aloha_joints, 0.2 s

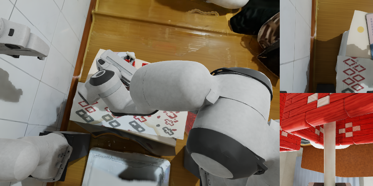R joints 49 44 18 -97 -84 92 4, 445 72 144, 81 -51 -31, 52 85 -3, 11. L joints 1 -39 1 -158 0 120 45, 331 408 313, 2 -1 -100, 3 -100 1, 78. Camera 114 -10 806, 25 3 -97, 11 -99 0
[0.018, -0.687, 0.009, -2.762, -0.005, 2.094, 0.780, 1.00, 0.852, 0.764, 0.312, -1.701, -1.460, 1.605, 0.069, 0.14]

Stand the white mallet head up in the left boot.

[0.018, -0.687, 0.009, -2.762, -0.005, 2.094, 0.780, 1.00, 0.856, 0.763, 0.307, -1.707, -1.480, 1.607, 0.093, 0.00]
